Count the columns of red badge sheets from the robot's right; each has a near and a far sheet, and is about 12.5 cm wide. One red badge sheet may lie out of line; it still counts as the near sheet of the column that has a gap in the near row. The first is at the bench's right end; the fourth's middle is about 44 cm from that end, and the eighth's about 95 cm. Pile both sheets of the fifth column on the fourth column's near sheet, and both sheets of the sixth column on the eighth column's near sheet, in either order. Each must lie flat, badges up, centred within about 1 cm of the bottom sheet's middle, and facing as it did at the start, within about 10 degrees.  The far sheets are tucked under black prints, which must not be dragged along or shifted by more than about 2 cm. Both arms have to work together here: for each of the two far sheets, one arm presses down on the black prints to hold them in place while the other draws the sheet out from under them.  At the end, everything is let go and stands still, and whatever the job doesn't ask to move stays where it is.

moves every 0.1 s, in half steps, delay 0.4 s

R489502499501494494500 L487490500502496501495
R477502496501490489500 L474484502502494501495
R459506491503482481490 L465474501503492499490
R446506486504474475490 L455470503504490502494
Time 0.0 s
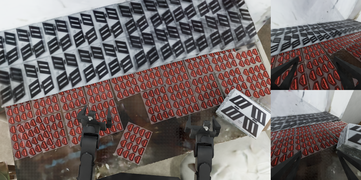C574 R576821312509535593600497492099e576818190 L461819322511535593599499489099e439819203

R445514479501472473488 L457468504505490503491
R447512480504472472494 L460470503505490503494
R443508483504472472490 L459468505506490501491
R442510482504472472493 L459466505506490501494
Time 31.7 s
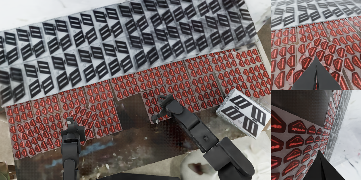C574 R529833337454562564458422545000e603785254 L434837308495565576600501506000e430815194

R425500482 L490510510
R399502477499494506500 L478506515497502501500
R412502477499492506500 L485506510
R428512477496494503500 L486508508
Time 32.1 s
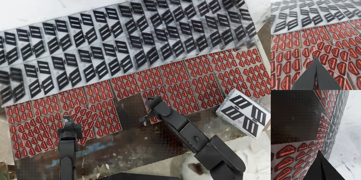C574 R516830335452561563458421544000e596788257 L431835311495563577600502505000e427815196

R431518481 L486510508499502497500
R409516475496496500500 L482506513
R415510472496492503500 L485506508
R425510475498494504500 L488506509498502499500
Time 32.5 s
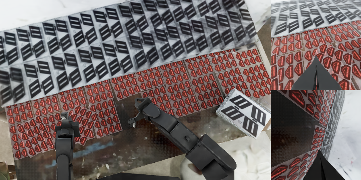C574 R503827333449559563459419543000e588790259 L428835313496563577600502503000e424814199

R431516481498496499500 L487508511
R414520474496496500500 L481506515498502499500
R420508472496494503500 L485506510
R423508474496494503500 L486508508498502499500
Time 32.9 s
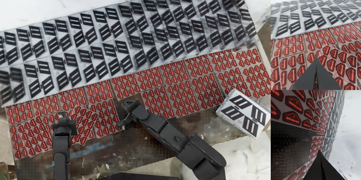C574 R491828330448559561459419543000e580792261 L425835315496563577600502503000e422814200

R429514480 L485508510
R413516475496494500500 L479506514498502499500
R421506473496492503500 L485506510
R428508477 L489512503
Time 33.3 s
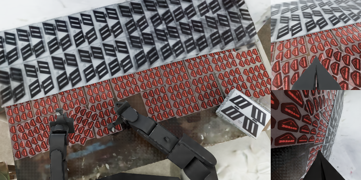C574 R479829328447559561459419542000e570793262 L423834317498563577600502501000e420812203

R428510481 L493516501496502498500
R414512474498494499500 L491518500
R424504472499492502500e447486510 L490512501
R456522472496496498500e469492506 L498518495496500495500
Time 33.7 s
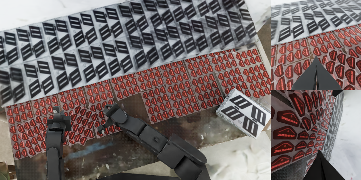C574 R469830326445560559458420543000e562794263 L420834320498563577600503500000e417811205

R480536478497498494500 L506520489496502495500
R485532481496498495500 L505522487
R483524477495496497500 L504522484495500497500
R482518474496496500500 L505526482493500496500
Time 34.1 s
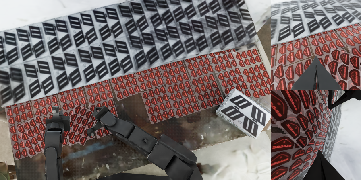C574 R456832322444560558458420542000e552793264 L418836320499564577600502499000e416811205

R487518474 L505526482495500497500
R488520475496498500500 L507526483495500497500
R493520480e497496505 L506528481493500496500
R496518482496498498500e499492506 L506528481493500496500
